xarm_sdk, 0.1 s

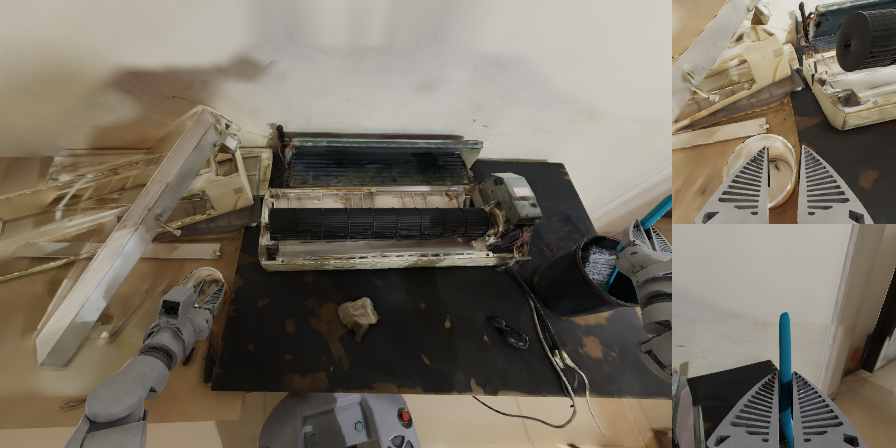R 460 -762 265, 66 -69 -28, -70 -71 8, 15. L 597 250 77, 73 -18 -66, -34 -93 -12, 41. Base. Camera 325 8 798, 47 -14 -87, -22 -97 4
right.set_servo_cartesian([459.9, -762.5, 264.9, 163.8, -72.9, -29.2])
right.set_gripper_position(106)
left.set_servo_cartesian([596.8, 250.3, 77.1, -169.8, -47.5, -27.5])
left.set_gripper_position(289)
base.move(0.0, 0.0, 0.0)

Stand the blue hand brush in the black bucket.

right.set_servo_cartesian([453.1, -762.9, 235.3, 166.8, -73.6, -33.1])
right.set_gripper_position(0)
left.set_servo_cartesian([596.7, 250.4, 77.0, -169.8, -47.5, -27.5])
left.set_gripper_position(300)
